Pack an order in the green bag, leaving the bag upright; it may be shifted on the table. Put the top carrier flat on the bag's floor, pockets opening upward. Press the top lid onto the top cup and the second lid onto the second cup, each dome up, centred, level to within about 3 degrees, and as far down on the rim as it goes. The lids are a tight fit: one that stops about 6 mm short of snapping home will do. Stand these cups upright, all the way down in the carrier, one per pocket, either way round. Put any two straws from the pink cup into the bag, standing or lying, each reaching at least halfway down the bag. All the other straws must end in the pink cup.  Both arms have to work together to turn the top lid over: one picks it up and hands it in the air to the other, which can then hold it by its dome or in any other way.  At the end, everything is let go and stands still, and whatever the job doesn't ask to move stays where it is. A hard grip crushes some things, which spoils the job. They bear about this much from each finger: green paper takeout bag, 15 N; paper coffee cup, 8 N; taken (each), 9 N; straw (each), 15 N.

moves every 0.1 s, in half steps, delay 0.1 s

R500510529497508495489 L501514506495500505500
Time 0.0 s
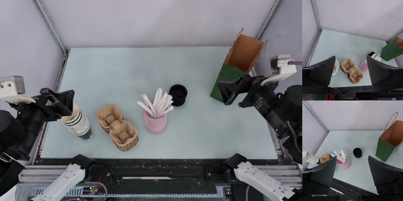C560 R556622342467515593592528529084 L428622334510513599595471494085

R501520557493516493489 L502530511488498510500
R499526575492520490492 L501538515485498513500
R504532593490526488489 L500554518478498516480
R509528598494528487490 L504562519476500520480
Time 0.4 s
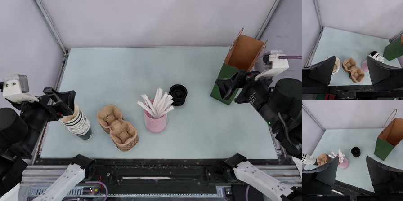C560 R556626348471521593594526523072 L427625335507518598596473498082

R516518587500528490493 L505562517476502520486
R522518586502528488489 L499566516473502521488
R526518585502528488490 L495566513473500521489
R529516581502528488492 L490564510474498519491
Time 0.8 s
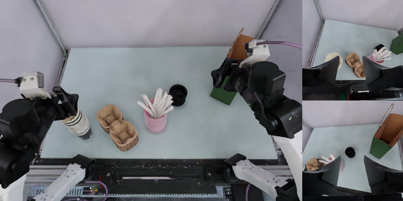C560 R556633361483530594597521510057 L428634338506531595598481500059

R533522582503528486489 L493566507472500517487
R535528580501528486490 L491568504472502517487
R536526574501528486492 L491566502473502515491
R541526571503528486489 L492568500471504513487
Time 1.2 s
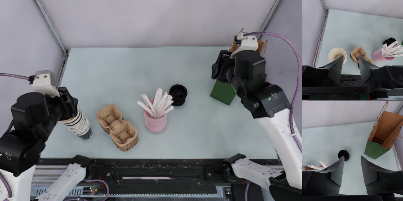C560 R558641373497537593599514498044 L426644340500544590599489505043

R542524567503528486490 L492566498471506511488
R544526564503526486493 L493562496471506511491
R535514548504520491500 L497546495480506508500
R533512541504518491490 L501536494483508505487
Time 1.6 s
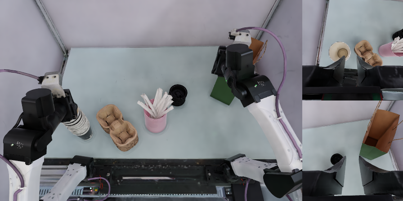C560 R562648383509541591599508487033 L424654340497557582600495507031

R530506532506516491490 L500530492485506503487
R531506531506516491492 L498530491487504504490
R531508529504516491500 L497528493487504504500
R528506526504514493500 L497526493489504504500
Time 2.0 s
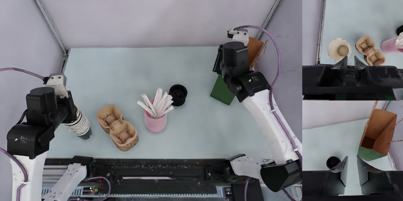C560 R565652387515542590598504482024 L424658340497563578600497506018

R526502522505512493500 L497520493489504502500
R525500519505512493500 L497518493491502502500
R523500519505510493500 L497518493492502500500
R523500519505510495500 L497518493492502500500
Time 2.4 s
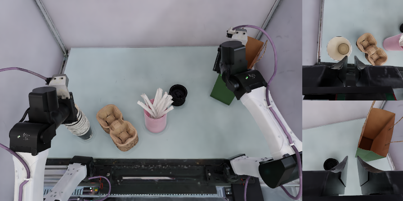C560 R567654389519542589598502478023 L423661339497566575600499506018

R521500516505510495500 L497516493494502501500
R520498512505508495500 L499510496
R516494509505508495500 L501506496
R515492507505506495500 L501504496
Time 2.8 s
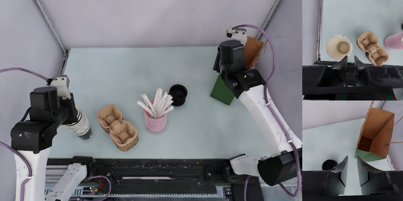C560 R568655391520543588597501477023 L423663339497568573600499506018

R515492507505506495500 L501502496
R515490507505506497500 L501502496
R513490507505506497500 L501502496
R513492505505506497500
R507492504505504497500
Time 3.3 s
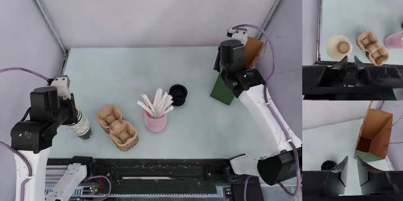C560 R569655391522542588597501475023 L423663339497569573600499505018

R504494501
hold
hold
hold
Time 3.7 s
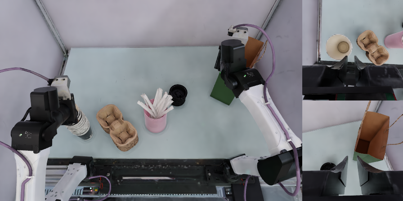C560 R570654392524540588596500473023 L423663339497569572600499504018

hold
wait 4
R504502509493506505500 L498520522
R511508518484512507500 L495540546
R515512527479518512500 L493554566
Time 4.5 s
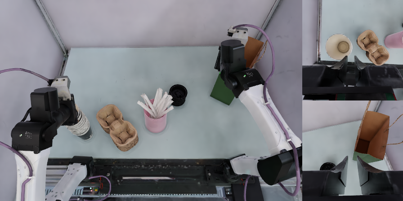C560 R570654392525541588596500473023 L423665339497570571600499505018

R521520537471526515500 L498552563508502500500
R526532534464530517500 L501548555513504498500
R530534534457534520500 L504526540515504499500
R533540529455536520500 L504502529515504499500
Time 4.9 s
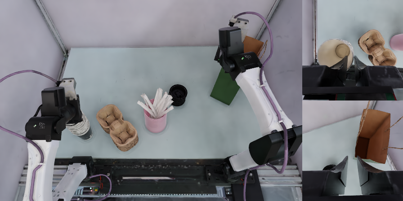C560 R572655400531551580593501463023 L422678344496574567600499506018

R531550518455532520500 L504478523516504499495
R524560505460528517500 L504478519513502498495
R518560493464522515500 L503484515510502500495
R509544487473514513500 L504486513508502500495
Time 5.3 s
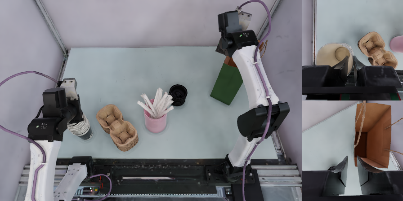C560 R577660407538565566586500450023 L422678346497571570600499505013

R503534486484510511500 L502488511506502499495
R501530486490506508500 L503492507504502499495
R498530487493504507500 L501494504
R500532490493502505500 L500496502
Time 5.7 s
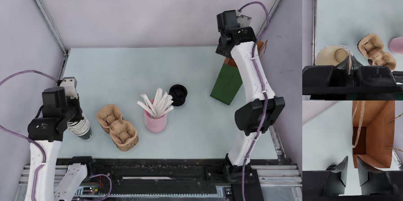C560 R578665407539571559584498446023 L422677348498570572600498504008

R499518496499502506500 L500496502
R498510500503502507500 L500496502
R500506500505502507500 L500496502
R500500498505502507500 L500496502
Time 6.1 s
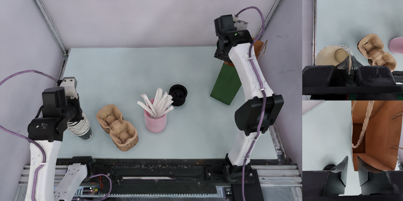C560 R578671406540573556584495446023 L422677348498570572600498504007

R501492496507502507495 L500496502
R499482496507502507495 L500496502
R499482494507502507495 L500496502
R499482494505502505495 L500496502
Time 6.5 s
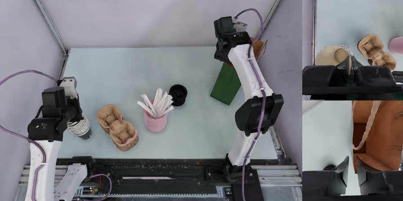C560 R578672407539573556584496446019 L422677348498570572600498504007

R499484494505502505495 L500496502
R501484494505502505495 L500496502
R501488496503502505495 L500496500
R500496498502502502495 L502496500
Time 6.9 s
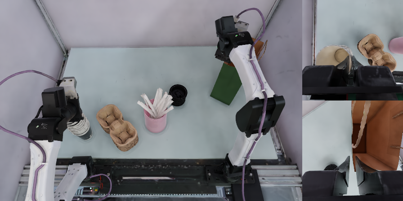C560 R578670406538572557584499446012 L422677348498570572600498504007

R498504500500500502495 L502496500
R498504500498500500495
R498504500
R500504500
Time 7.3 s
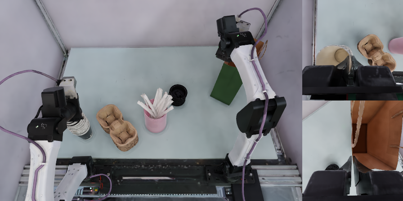C560 R578670406538572558583500445003 L422677348498569572600498504007

R500504500
R500504500
R500504500
R500504500
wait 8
R505502483498494500500
R509502465500486500500
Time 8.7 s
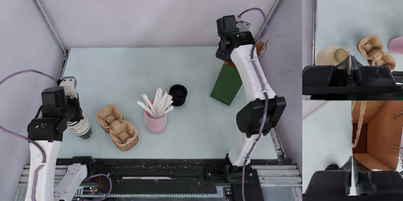C560 R578670406538573557583500445002 L422677348498569572600498504007

R512504449498478500500
R513502435498472500500
R515504434496470499500
R510502439498468502500
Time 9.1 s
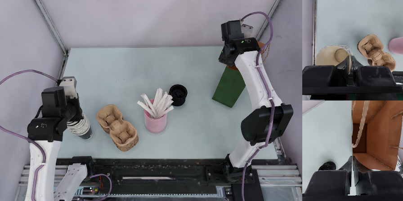C560 R580670400535572560587500450002 L422677348498569572600498504007

R509502443498466502500
R507502442500464502500
R507502444500464502500
R507502444502464500500
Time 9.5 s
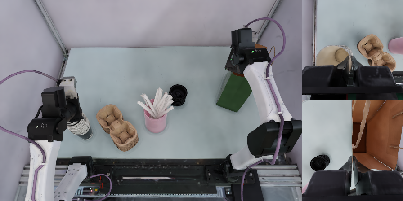C560 R583670391528573562592499460002 L422677348498569572600498504007

R501500464502470500517
R496500481502478500517
R491500496502484502514
R490504500502488502500
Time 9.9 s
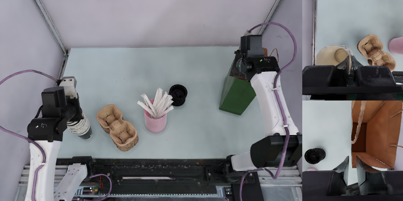C560 R585669385522573565595499469018 L422677348498569572600498504007

R492504500502490502500
R492504500504492503500
R494502501504494503500
R492456488518496500500
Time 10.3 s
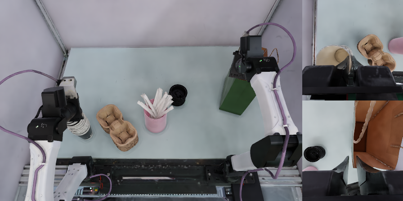C560 R584671384519574564596498473019 L422677348498569572600498504007

R492408478532498494500
R488400459545500490518
R486414448547502489518
R485444450541502488513
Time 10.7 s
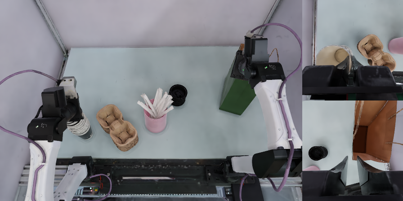C560 R583662380518565573597501475030 L422677348498569572600498504007

R495470475526504491500
R500480490522508492513
R501486496518508493513
R496490489516506493509
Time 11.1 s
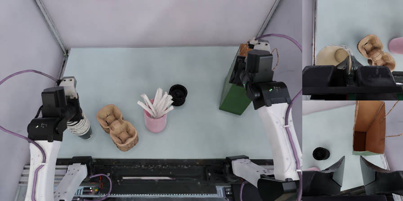C560 R581656373520553582597501476044 L422677348498569572600498504007

R496480487519506496500
R500476488519506496500
R500480492517506495500
R499484494515506497500
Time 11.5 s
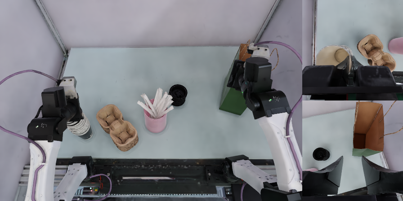C560 R580655369520547586597501476049 L422677348498569572600498504007

R497486495513506496500
R498488498511506496500
R502490500509506498500
R503492505506506499500
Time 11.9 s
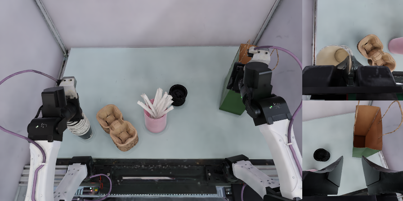C560 R579654367521542588597500477049 L422677348498569572600498504007

R503496507504506499500
R502496509504506499500
R502496509504506499500
R501498506
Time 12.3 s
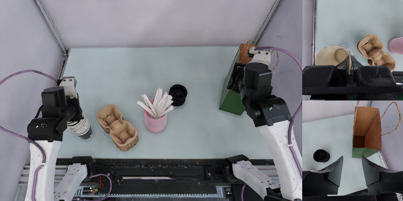C560 R579653367522541588597500476049 L422677348498569572600498504007

R501498506
R499502504
hold
hold
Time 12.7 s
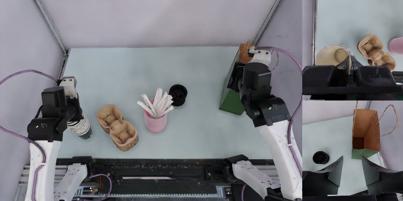C560 R580652368524539589597500474049 L422677348498569572600498504007

hold
hold
hold
hold
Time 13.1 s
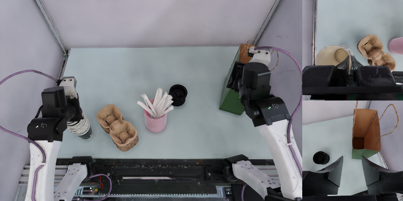C560 R580653368524539589596500474049 L422677348498569572600498504007

R473492511494492501500
R447482522491484502500
R424470532487478504500
R444474524489484502500
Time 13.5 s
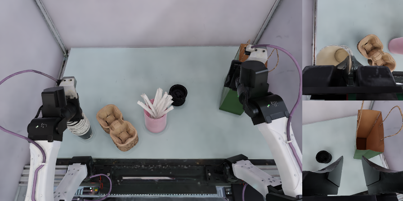C560 R575651370519540589598501478049 L422677348498569572600498504007

R446480514487484502500
R442484505485482503500
R423466507487478504500
R440474504489482504500
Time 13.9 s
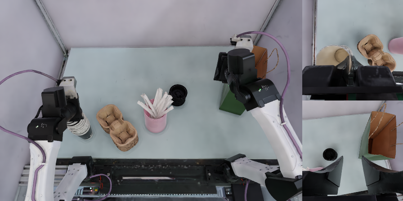C560 R565649376512546588599500487049 L422677348498569572600498504007

R438490502485482501510
R438496496484482501510
R418486500483478503507
R437488498487482504500
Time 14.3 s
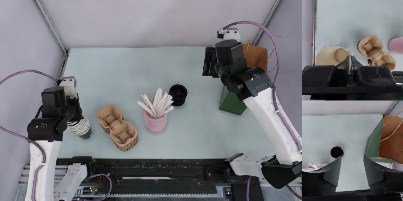C560 R554647379504550587600500496058 L422677348498569572600498504007

R438498494485482501500
R435500487484482501500
R416492490484478501500
R436494492487482502500
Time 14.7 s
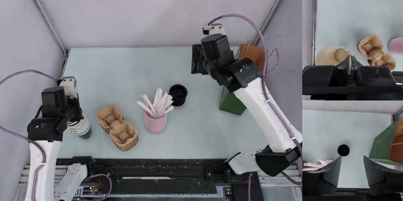C560 R542646381496554584600501505059 L422677348498569572600498504007

R440506482484484499500
R440512472484484497500
R421504468484480499500
R413512466484478497500
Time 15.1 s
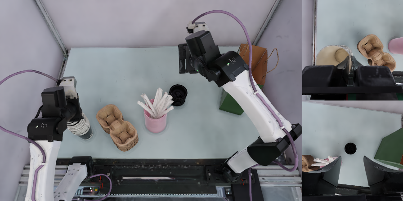C560 R530646380489559580599501514059 L422677348498569572600498504007

R417520467482480497500
R421522464483480495500
R451512470486486497500
R451512468486486497512
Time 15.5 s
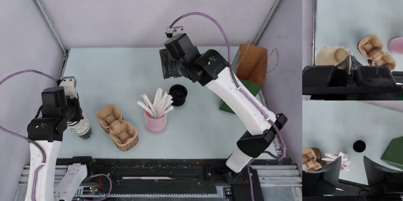C560 R515650377481564575597500524059 L422677348498569572600498504007

R448514465486486497512
R430516460484482497509
R446516465486484497500
R450524464485486495500
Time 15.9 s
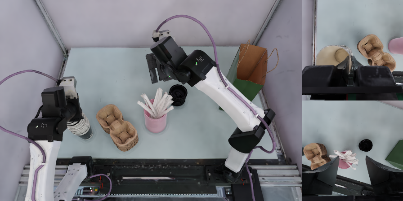C560 R505652374476567571595501531070 L422677348498569572600498504007

R452524462485486495500
R437522457487484495500
R450520462487486495500
R453528458487486493500
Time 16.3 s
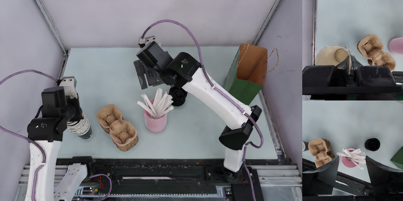C560 R495656370473570566593500538070 L422677348498569572600498504007

R457530459485486493500
R444530452487484495500
R457522459489486496500
R458532457487486495500
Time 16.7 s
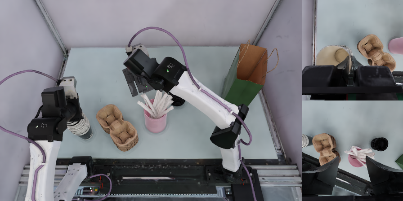C560 R486661365470573561590500544070 L422677348498569572600498504007

R461532458487488495500
R450534451487486495500
R461526458489488496500
R462536454489488494500
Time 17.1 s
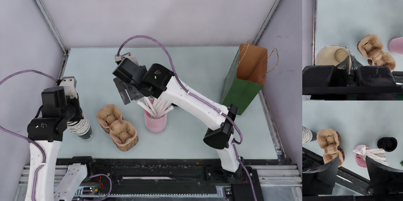C560 R478667360468576556587500549070 L422677348498569572600498504007

R468542455489488494500
R461548451489488494500
R469542459491490494500
R465552459489490494513
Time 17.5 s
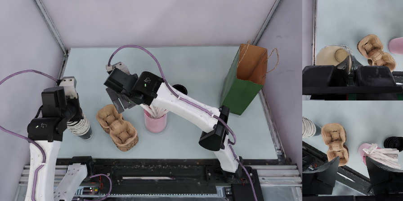C560 R472672354467579552584499554070 L422677348498569572600498504007

R468558457489490494513
R467558453491490496510
R470548457491490496500
R473544460492490498500
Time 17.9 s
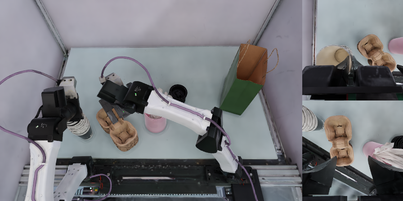C560 R467680348468582548582498558083 L422677348498569572600498504007

R478534469494492499500
R485532473494494499500
R485522473494494499500
R487520475494494501500
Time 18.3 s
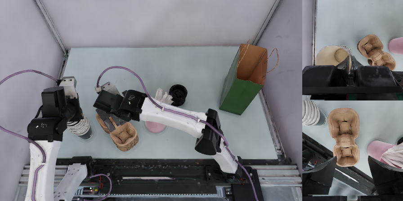C560 R464686343467583546579498561083 L422677348498569572600498504007

R490520478494496499500
R494524480495496497500
R495518483495496497500
R495520483495496497500
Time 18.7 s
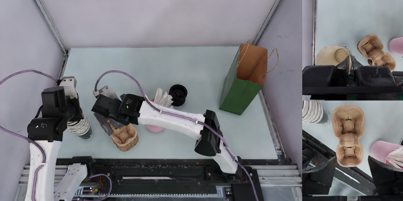C560 R462688341466583544579499562083 L422677348498569572600498504007

R497522483495496497500
R499520485495496497500
R500514488495496497500
R500506490495498497500
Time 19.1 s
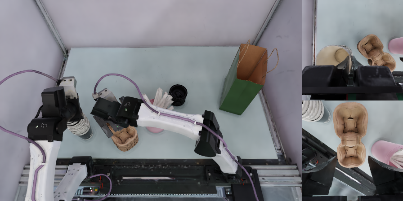C560 R461690339466583544578499563083 L422677348498569572600498504007

R502504492
R504504493
R504500493
R504496493
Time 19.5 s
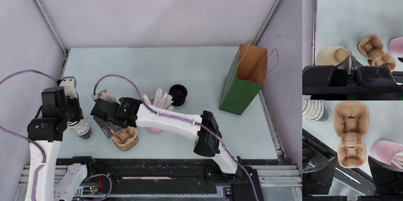C560 R461692339467584543578499563083 L422677348498569572600498504007

R505494495
R505498495
R507502497
R504502499
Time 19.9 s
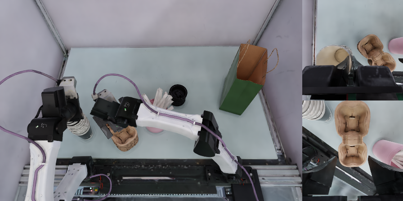C560 R461691338466584542577500563083 L422677348498569572600498504007

hold
hold
hold
hold
